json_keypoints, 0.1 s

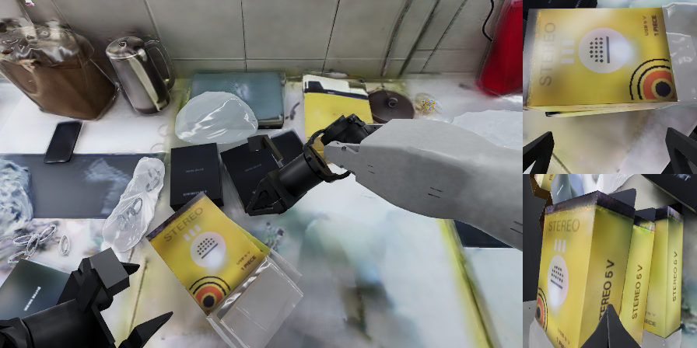R 441 -80 175, -28 73 -62, 59 -38 -72, 0. L 293 70 214, 43 -49 -76, -73 -68 3, 90. Camera 254 -105 639, 49 2 -87, 1 -100 -1
{"right": {"points": [475.1, -167.8, 248.6, 435.1, -75.9, 181.8, 446.8, -83.5, 167.5]}, "left": {"points": [240.7, 128.7, 304.3, 252.7, 32.3, 215.1, 332.5, 107.4, 212.0]}}

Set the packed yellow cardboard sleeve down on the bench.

{"right": {"points": [478.7, -169.2, 252.6, 439.8, -76.9, 185.9, 451.6, -84.4, 171.6]}, "left": {"points": [245.4, 128.8, 308.9, 262.2, 32.5, 220.2, 340.9, 109.3, 219.9]}}
